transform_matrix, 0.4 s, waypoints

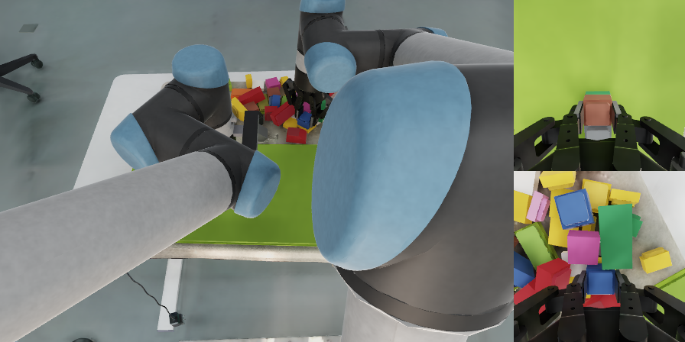R 651 -110 38, 0 1 -100, -58 -82 0, 30. L 471 82 45, 0 0 -100, -100 4 0, 30. Camera 86 -6 625, 57 2 -82, 0 -100 -3
right matrix: 0.817 -0.577 0.000 0.651 -0.577 -0.817 0.005 -0.110 -0.003 -0.004 -1.000 0.038; gripper: 0.030
left matrix: -0.044 -0.999 0.001 0.471 -0.999 0.044 -0.002 0.082 0.002 -0.001 -1.000 0.045; gripper: 0.030

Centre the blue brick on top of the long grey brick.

right matrix: 0.816 -0.578 0.001 0.651 -0.578 -0.816 0.005 -0.110 -0.002 -0.005 -1.000 0.063; gripper: 0.000
left matrix: -0.044 -0.999 0.002 0.470 -0.999 0.044 0.004 0.083 -0.004 -0.001 -1.000 0.052; gripper: 0.044
